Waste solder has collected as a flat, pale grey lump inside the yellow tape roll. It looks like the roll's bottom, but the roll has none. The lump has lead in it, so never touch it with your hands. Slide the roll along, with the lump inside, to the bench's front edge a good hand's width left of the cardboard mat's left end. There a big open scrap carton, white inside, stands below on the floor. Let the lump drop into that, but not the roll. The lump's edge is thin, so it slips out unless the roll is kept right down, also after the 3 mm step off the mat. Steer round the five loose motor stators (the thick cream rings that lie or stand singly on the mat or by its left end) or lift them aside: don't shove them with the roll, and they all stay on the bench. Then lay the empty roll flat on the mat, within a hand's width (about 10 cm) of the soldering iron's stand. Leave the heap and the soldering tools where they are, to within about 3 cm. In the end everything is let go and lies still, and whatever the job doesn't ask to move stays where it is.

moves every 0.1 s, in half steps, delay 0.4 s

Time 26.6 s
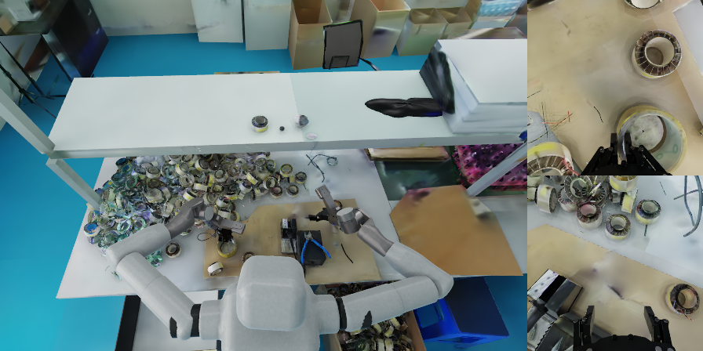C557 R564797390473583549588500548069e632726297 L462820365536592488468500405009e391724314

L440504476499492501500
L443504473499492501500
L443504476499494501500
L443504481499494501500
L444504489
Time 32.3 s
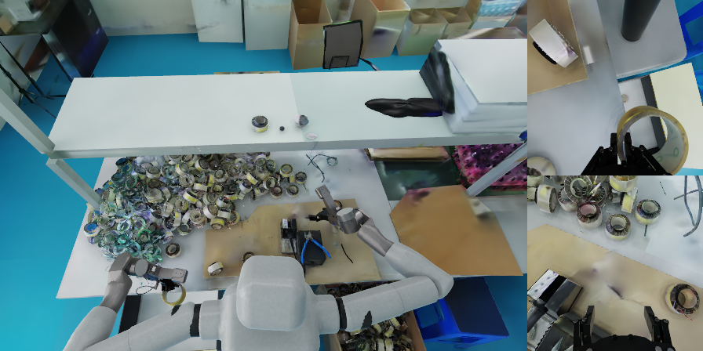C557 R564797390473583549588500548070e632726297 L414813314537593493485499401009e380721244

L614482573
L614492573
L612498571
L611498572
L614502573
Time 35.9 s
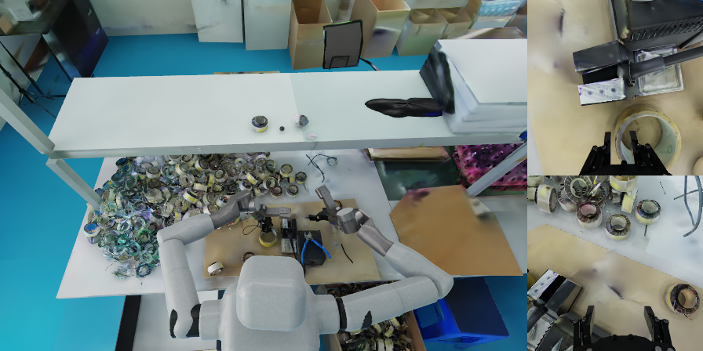C557 R563797390473583549588500548070e632726297 L511816378537593495489499401025e420739334

L461466487501500501540
L481484490500500500532
L493494498501500499513
hold
hold
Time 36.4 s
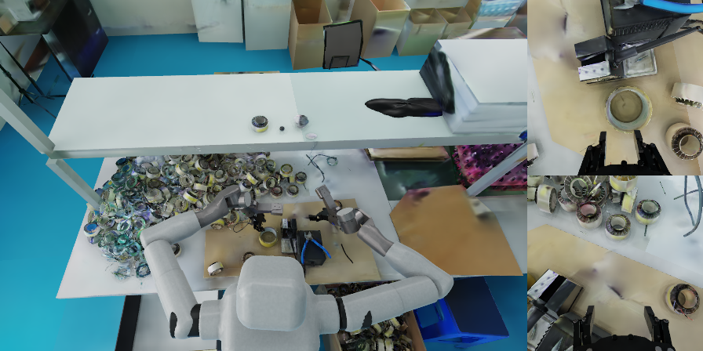C557 R563797390473583549588500548070e632726297 L501801374537593495489500401047e410731331

hold
hold
hold
hold
hold
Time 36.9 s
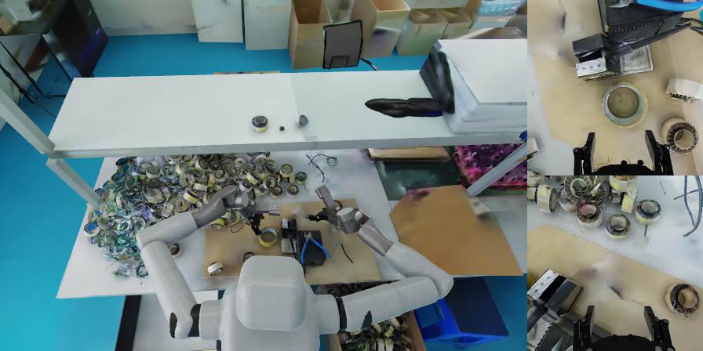C557 R563797390473583549588500548070e632726297 L500799373537593496489500401069e408730330

hold
hold
hold
hold
hold
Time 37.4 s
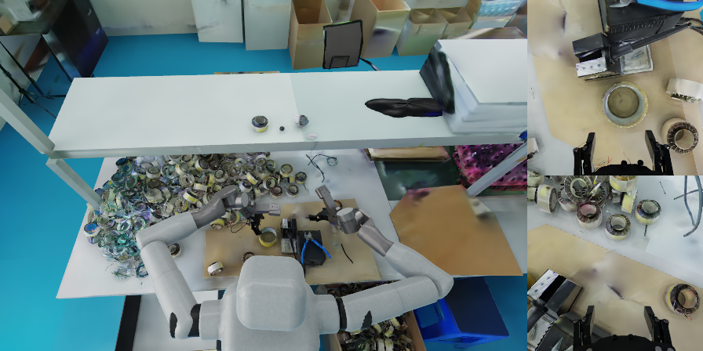C557 R563797390473583549588500548070e632726297 L500799373538593496489500401069e408730330

hold
hold
hold
hold
hold
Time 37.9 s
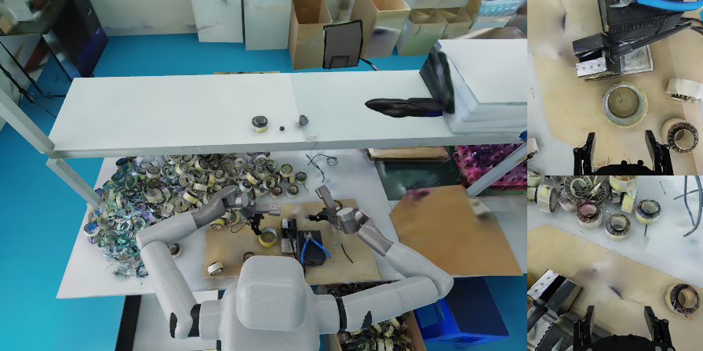C557 R563797390473583549588500548070e632726297 L500799373538593496489500401069e408730330

done
